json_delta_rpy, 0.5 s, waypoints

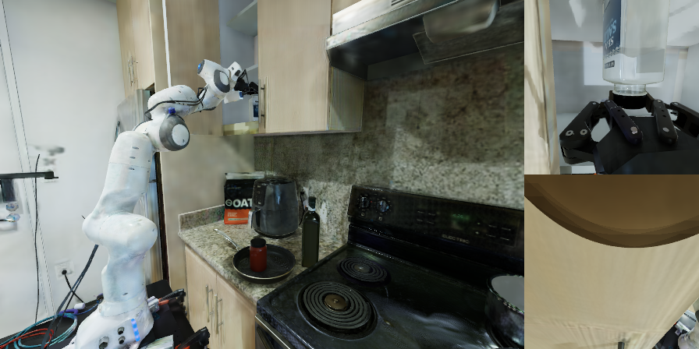R 714 271 814, 98 9 -20, -10 99 -2, 54. Camera -36 -738 541, 61 78 -15, 79 -62 -1

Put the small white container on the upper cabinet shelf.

{"arm": {"position": {"x": 7.1, "y": 2.7, "z": -2.9}, "rotation": {"roll": 1.2, "pitch": -1.0, "yaw": 0.0}, "grip": 0.15}}
